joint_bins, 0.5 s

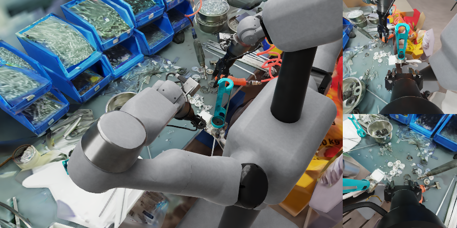R joints -69 -40 12 125 99 -25 -13, 363 -299 89, 27 24 -93, 61 -80 -2, 57. L joints 100 52 -75 -131 -90 22 26, 257 -31 164, -8 -53 -84, -99 16 0, 54. Camera -71 542 1016, 39 -49 -78, -78 -62 0

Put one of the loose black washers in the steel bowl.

81 117 149 104 144 139 137 167 125 130 131 128 127 125 128 157
